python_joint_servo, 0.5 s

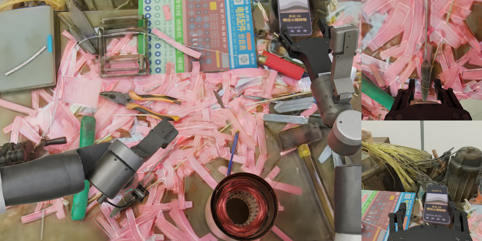R joints 2 9 0 -100 8 26 6, 574 -233 182, 96 13 -26, 13 -99 -2, 72. L joints -74 45 107 -116 -128 50 56, 274 136 52, 1 0 -100, -68 -73 0, 34. Camera 156 36 1020, 26 -1 -97, -4 -100 0
right.servo_j([0.030, 0.161, -0.008, -1.751, 0.145, 0.459, 0.113])
right.gripper.move(0.072)
left.servo_j([-1.288, 0.789, 1.869, -2.029, -2.237, 0.875, 0.978])
left.gripper.move(0.034)

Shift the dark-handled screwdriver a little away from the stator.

left.servo_j([-1.215, 0.764, 1.884, -1.967, -2.134, 0.856, 0.914])
left.gripper.move(0.033)
